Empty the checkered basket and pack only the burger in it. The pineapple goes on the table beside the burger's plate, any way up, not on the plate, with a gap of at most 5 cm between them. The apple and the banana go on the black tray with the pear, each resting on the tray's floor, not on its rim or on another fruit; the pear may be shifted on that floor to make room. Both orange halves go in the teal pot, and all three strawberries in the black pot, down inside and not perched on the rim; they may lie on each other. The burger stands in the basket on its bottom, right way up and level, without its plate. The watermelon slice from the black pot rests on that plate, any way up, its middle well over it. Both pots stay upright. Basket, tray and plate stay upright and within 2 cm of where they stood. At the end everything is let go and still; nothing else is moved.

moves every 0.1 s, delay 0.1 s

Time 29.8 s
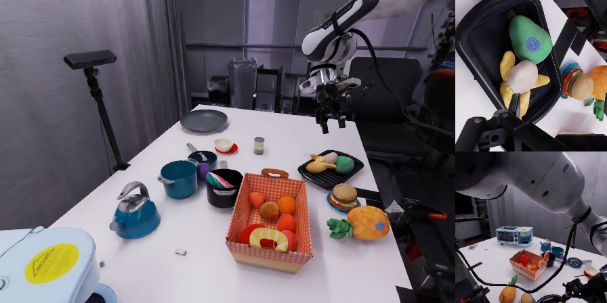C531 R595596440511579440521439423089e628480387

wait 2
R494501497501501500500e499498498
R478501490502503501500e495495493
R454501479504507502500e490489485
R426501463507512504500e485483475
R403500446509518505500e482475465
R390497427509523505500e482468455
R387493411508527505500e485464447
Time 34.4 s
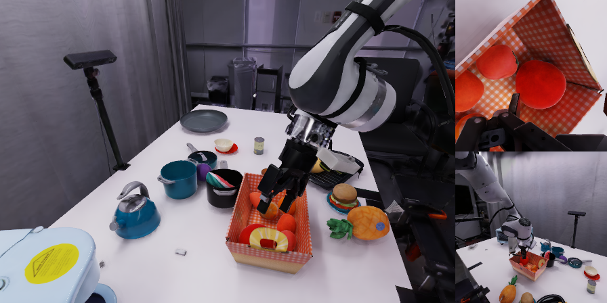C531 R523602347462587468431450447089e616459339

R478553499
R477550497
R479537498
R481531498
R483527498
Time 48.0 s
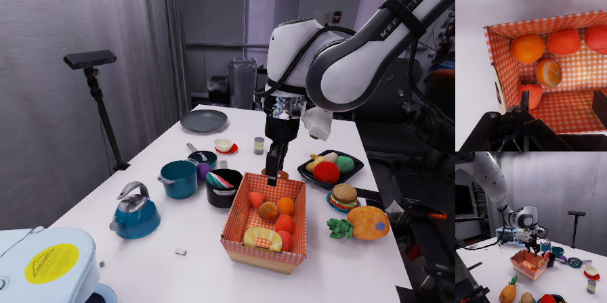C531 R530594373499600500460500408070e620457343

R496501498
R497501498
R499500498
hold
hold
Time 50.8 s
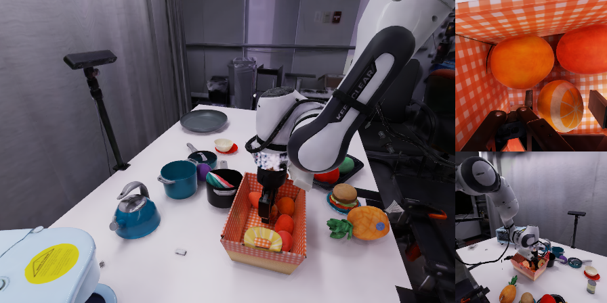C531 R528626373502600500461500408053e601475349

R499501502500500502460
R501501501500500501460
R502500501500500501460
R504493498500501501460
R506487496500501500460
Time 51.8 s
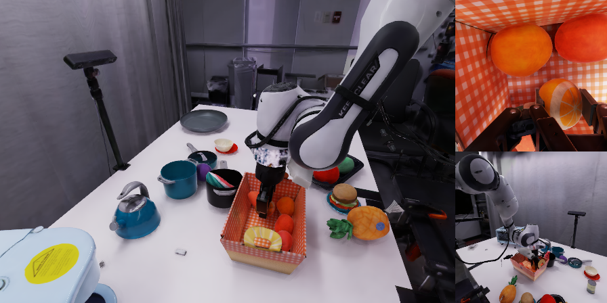C531 R526623374498600501461500408042e603474349

R509489492
R509490492
R509490492
R508490493
R506492495
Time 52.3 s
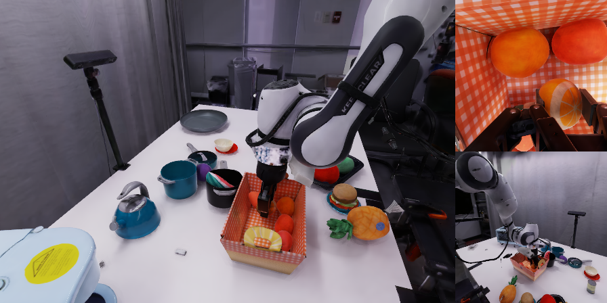C531 R527621373499600500462500408042e604472348

R504495498
R502499500
R500502501
R499503502
R498503502
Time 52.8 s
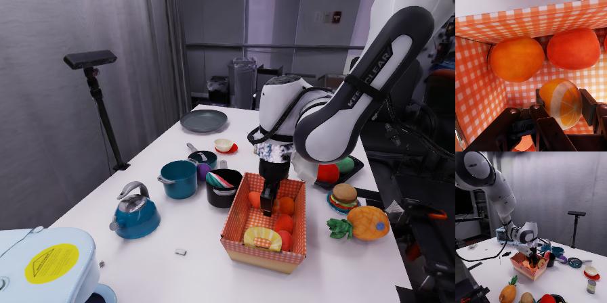C531 R529619371501600500461500408042e605470347

R498502502
R498502502
R498502501
R498502500
R497502500
R497502500
R498502500
R498502501
R497502501
R497501501
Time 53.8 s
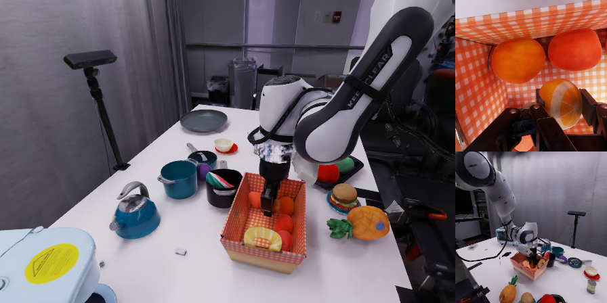C531 R529620372501600500460501408042e605470347

R497501501
R497501501
hold
hold
hold
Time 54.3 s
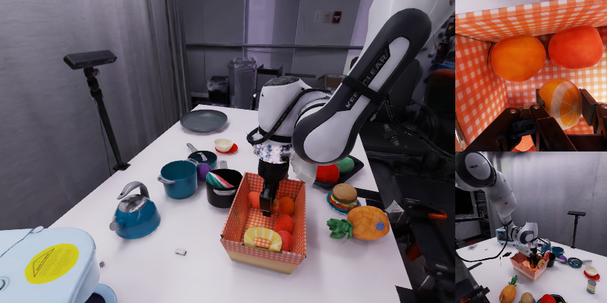C531 R528620372501600500460501408042e605470347

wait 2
R502485499
R504471499
R504448499
R506428498
R491426506501499502490
R478433514502498506490
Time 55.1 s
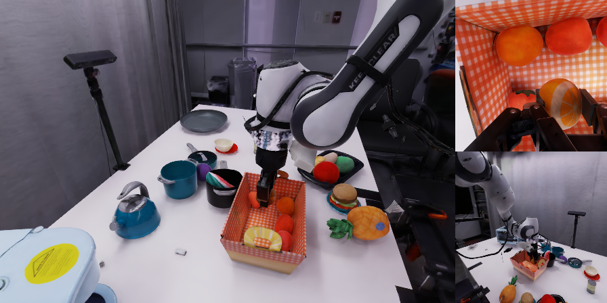C531 R525606373499600501460500408042e609466346

R469456519503498507490
R466477522503497507490
R464493523503497506490
R471500519502497504490
R467504521503497505490
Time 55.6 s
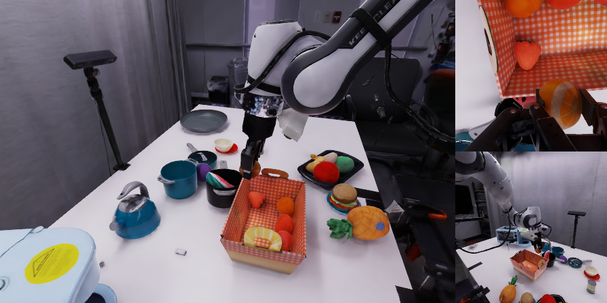C531 R512593380489599505461500408042e612464345

R462504523503497507490
R456502526504496508490
R465502523503497507490
R463503524503497507490
R461503525504497508490
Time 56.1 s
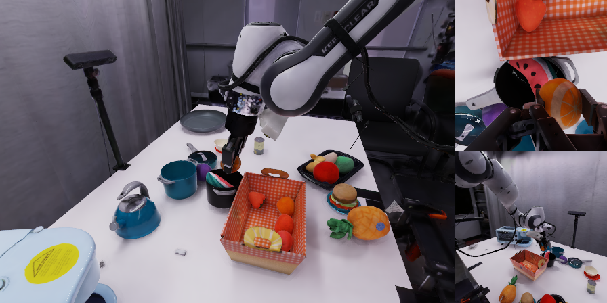C531 R500594386481598508462500408042e606469348

R456503527504496509490
R464503522504497507490
R463506523504497507490
R460507525504497508490
R455508528504496509490
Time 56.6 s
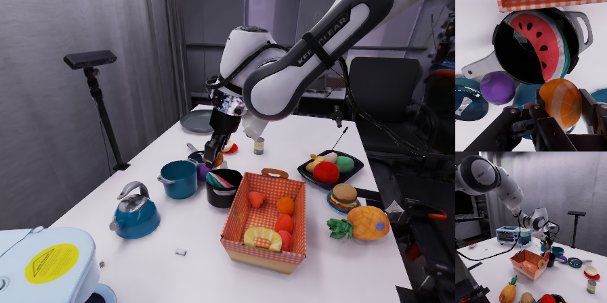C531 R488594392473596511463500407042e601476350

R463508524503497507490
R462511525503497507490
R459512524504497508490
R454513526504496510490
R461512522504496508490
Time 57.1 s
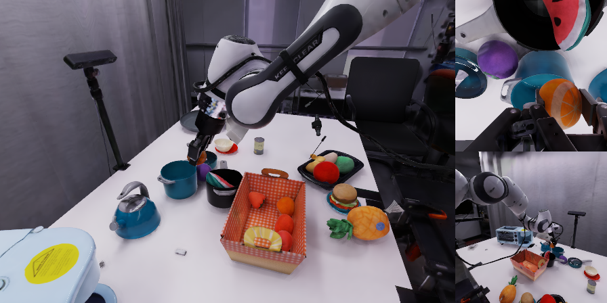C531 R474597401464592515464502407042e595488353

R463519522503497507490
R464525521502497506490
R462529522502497506490
R467533519502498505490
R472536517501498504490
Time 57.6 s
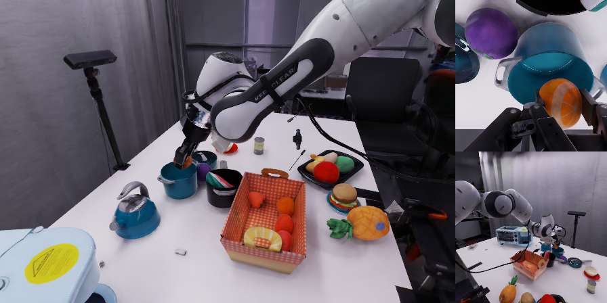C531 R464604405459590517465502406042e590501356

R478534514501498503490
R482529513
R485525513
R486521512
R491514511
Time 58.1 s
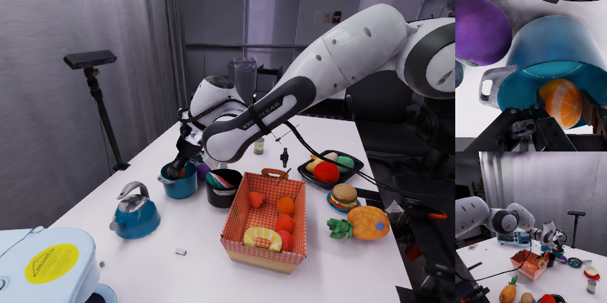C531 R457617408457588518466502406042e587518357

R494508510
R498504509
R500501509
R501501508499499499514
R502501508499499499511
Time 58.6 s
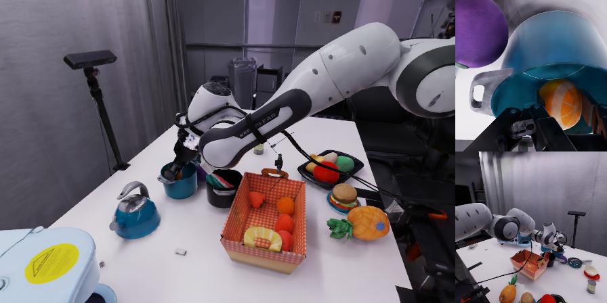C531 R455619408456588518466503406042e587524357

R503502507499499499511
R503502507499499499506
R507496503
R509489499
R513480496
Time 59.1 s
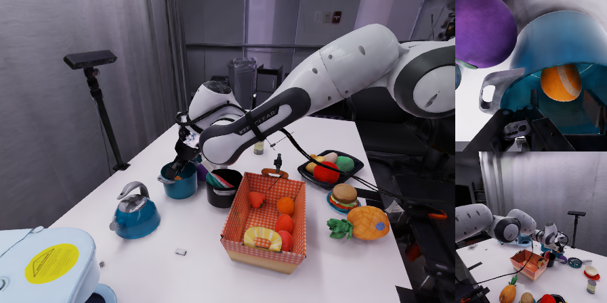C531 R456619410456588517466502406053e587523359

R517472494
R519459493
R521449493
R519446494500499498516
R517447495500499498516
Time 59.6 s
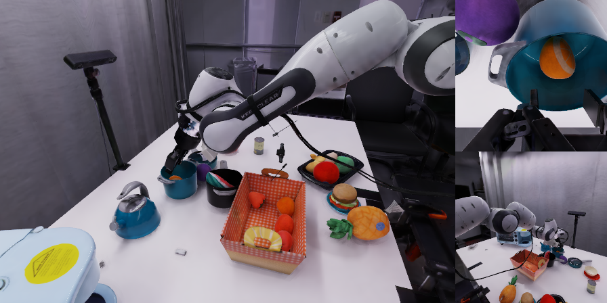C531 R456606410455587518466502406054e588514358

R518464495500499497514
R519482494499500497505
R519495495499500497500
R517501495499500497500
R515501496
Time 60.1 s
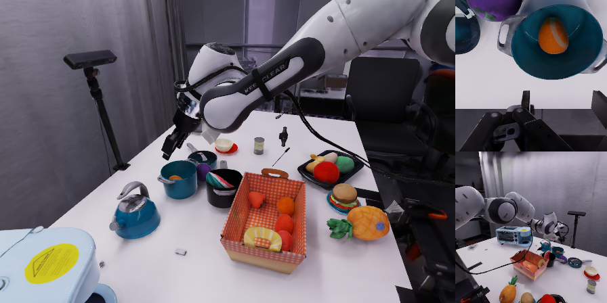C531 R457597409455588518467502406068e590504358

R513499497
R513499497
R512503497
R512509497
R509513497
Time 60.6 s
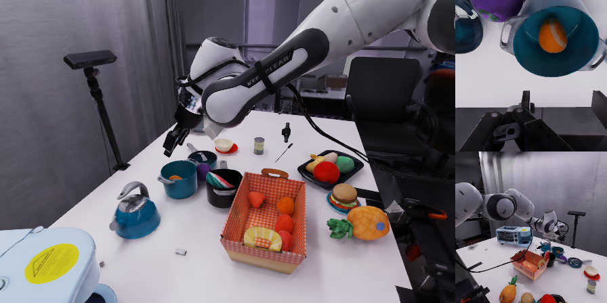C531 R459594409456588517466501406068e591501358

R505512498
R501507500
R498503501
R497499502
R497499502
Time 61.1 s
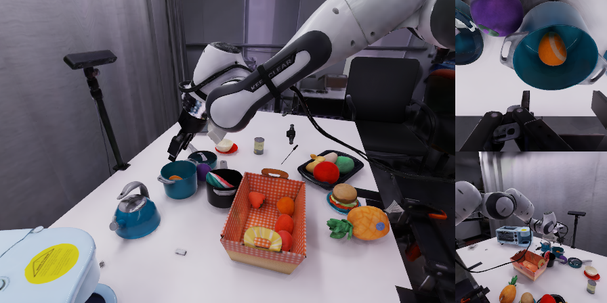C531 R461597408457589517467502406068e591500358

R497499502
R497499501
R497500501
R497500501
R497500501
R497500501
R498501501
R498501500
R499502500
R499502500
R502503497500501498500e499501499
R509506488498502495500e500494496
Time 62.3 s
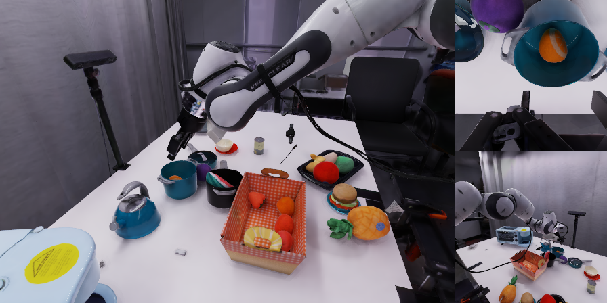C531 R460596408456588517467502406068e591500357

R521509475496504490500e503484491
R537511461495507484500e506472486
R557510450495511479500e510458480
R578506443496514474500e517444475
R598499441498517471500e523434472
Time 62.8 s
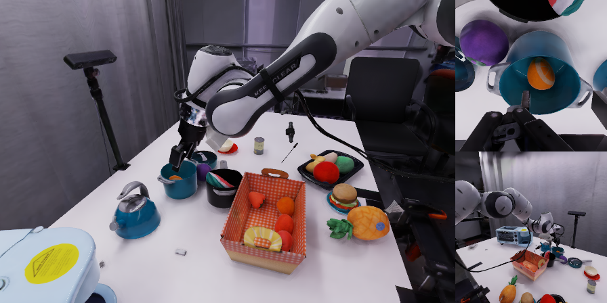C531 R467602399470594516460503408068e591497355

R616492445502519470500e530428470
R594488462503514478500e527440477
R602484468506515478500e532440477
R612482474509517477500e535442477
R622479477513518476500e539442476
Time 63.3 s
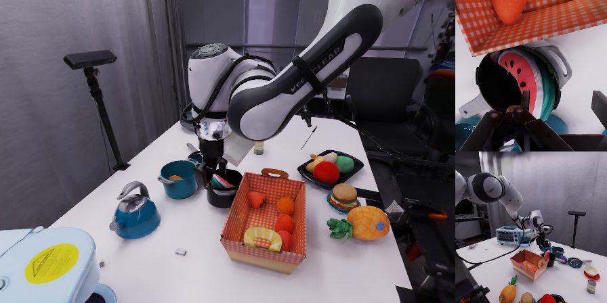C531 R499603381507597521444521420068e597481346

R621474479515517479500e541444475
R611471483515515482500e541449477
R594471488514512486500e538456481
R572476493510508491500e531466486
R549482496506505495500e524475491
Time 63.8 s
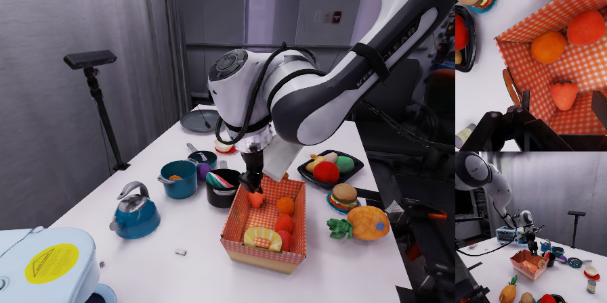C531 R530597375532588534439547436068e605469340

R533488498503503497500
R524491499502502498500
R519492499
R518493498
R517492497
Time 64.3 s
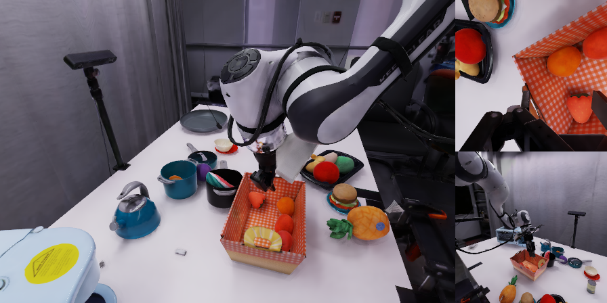C531 R535596375534587535438549439068e608465339

R515492497
R510493497
R506496498
R502499499
hold
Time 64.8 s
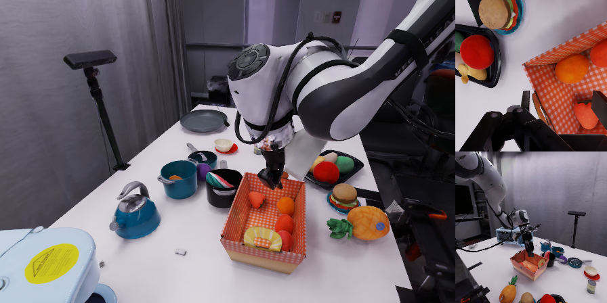C531 R539593375535586536439550439068e610463338

R498503500
R497503500
R497503500
R497503499
R497503499
R497503499
R497503500
R497503500
R497502500
R496501500
R496501500
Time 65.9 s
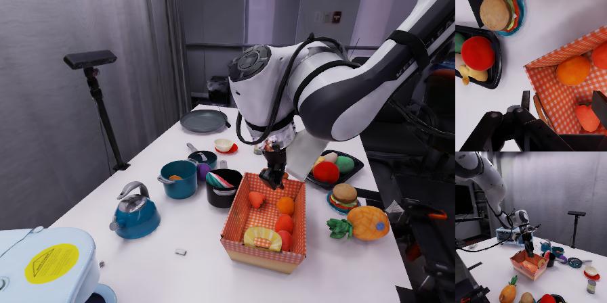C531 R539594375536586536439551439068e610463338

R497500500
hold
hold
hold
hold
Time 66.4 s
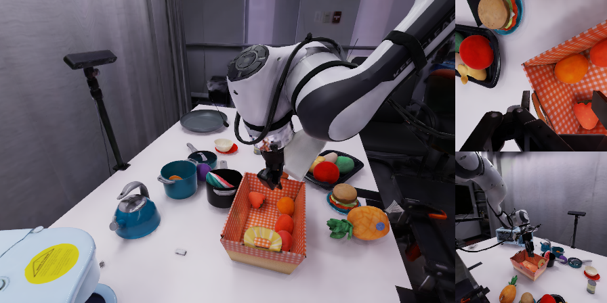C531 R538594375535586536438550439068e609464338

hold
R498512501499502500500
R496523502499505500500
R495537504500509500500
R495547505500512500500
R494547506500512500500
R496548507500510501500
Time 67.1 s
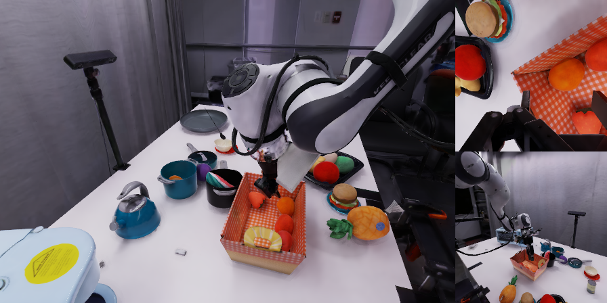C531 R539605375540586531433551446068e604470340

R498548509500507501500
R500541508500505501500
R504536509500503501500
R507532509
R508526509
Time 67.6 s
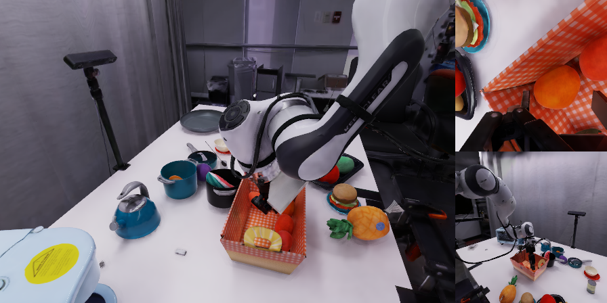C531 R540620378542586528430551450068e597479342

R509522508
R507514506
R505508503
R504503502
R503502502
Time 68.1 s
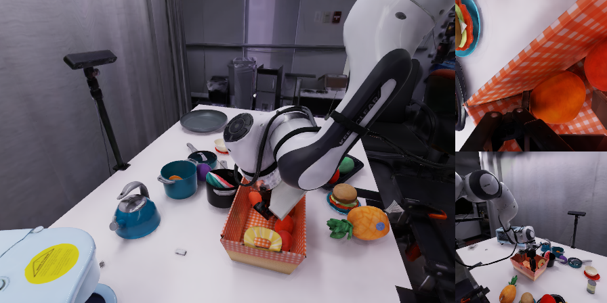C531 R542625379542586528430551450068e595482343

R504502502
R504503502
R504502502501500501460
R504502501501500501460
R504501501501499501460
R505500501501499500460
R503500498500499501460
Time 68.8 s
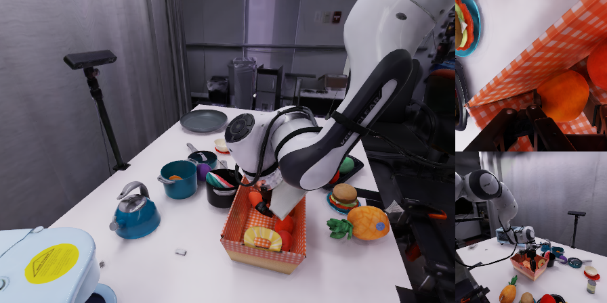C531 R543625380542586528429551451044e596481344

R502501497500499501460
R501494496500499501460
R500488495500499501460
R496482495
R492476496
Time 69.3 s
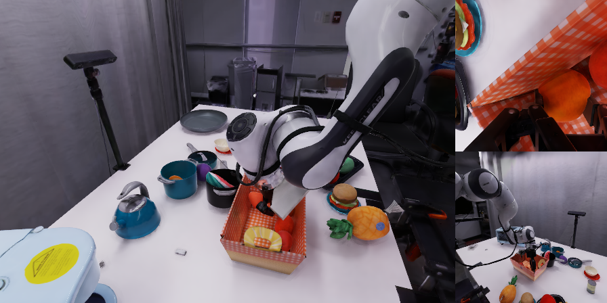C531 R543625380541586529429550451044e596481343

R493478496
R496481497
R500485498
R502488498
R503490498
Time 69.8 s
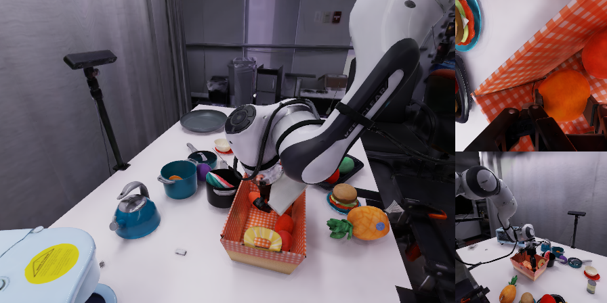C531 R540621379539587529428549451044e597479343

R503492498
R502495499
R502498500
hold
hold
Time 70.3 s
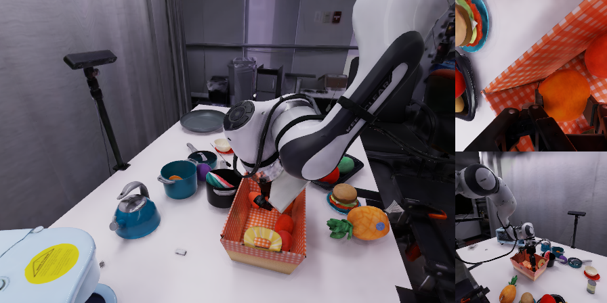C531 R541619379541587529429550451044e598477343

hold
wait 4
R498487498
R497473495
R493451492
R489434488
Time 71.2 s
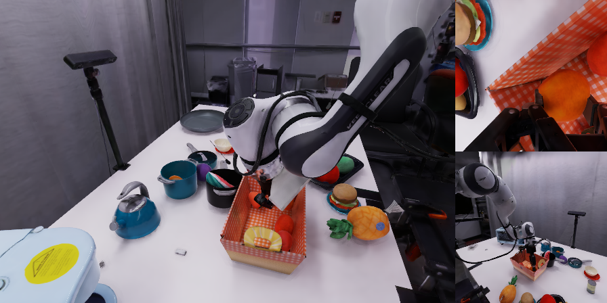C531 R540614379541586530429551451044e600475342

R476434492498497502490
R464441498496493505490
R456463507495490507490
R453482513495488507490
R451497517494487508490
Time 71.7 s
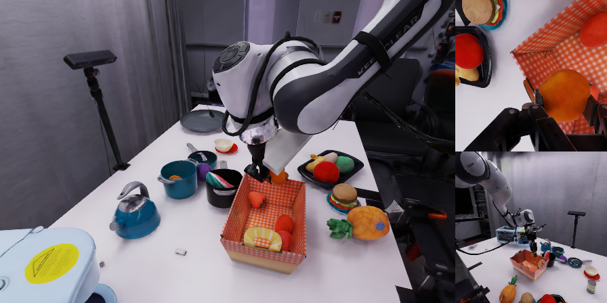C531 R529593380533589530432545442044e606468341

R460505513495491506490
R457509514495490507490
R451510515495489508490
R445509516494487510490
R441508518494487511490
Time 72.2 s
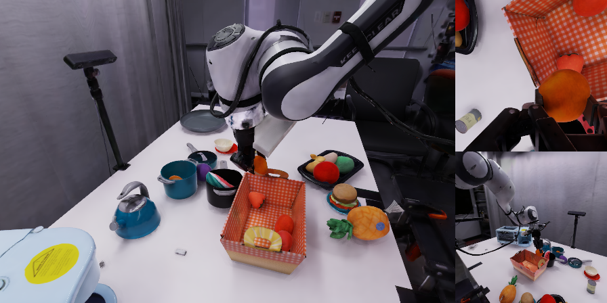C531 R517592386521593529438536430044e605470345

R440508519494486511490
R440508519494486511490
R439509519493486511490
R439510518493486511490
R441511518493486510490
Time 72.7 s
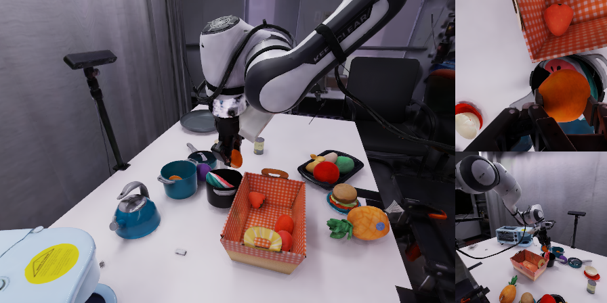C531 R500591393504597526448524418044e602476350

R441514518493486510490
R440516518494487511490
R438517519494487511490
R450516515495490509490
R449519515494490509490
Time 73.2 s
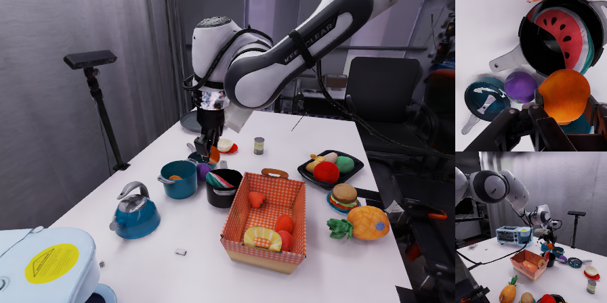C531 R486592400492598520460515409044e598484357

R447521515494488511490
R447522516494488511490
R450531517495490510490
R454540516496493508490
R461539512497496506490
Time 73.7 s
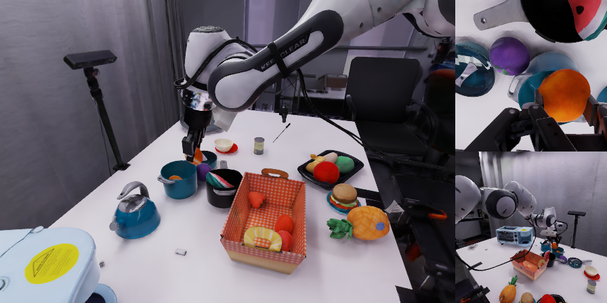C531 R473597405481597512473507404044e594498363

R471540508498498505490
R481539504498500503490
R489535502
R492532500
R493523499
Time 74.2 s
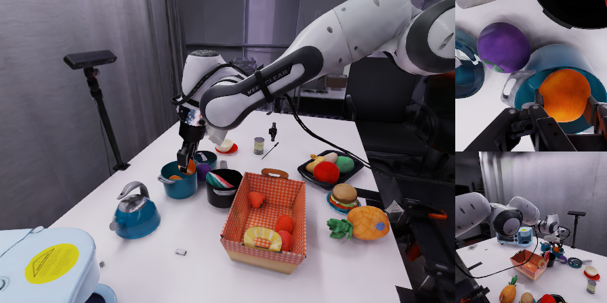C531 R468610408478597510476504403044e591513364

R493516498
R492511499
R492509499
R492509499500500502518
R492509499500500502518
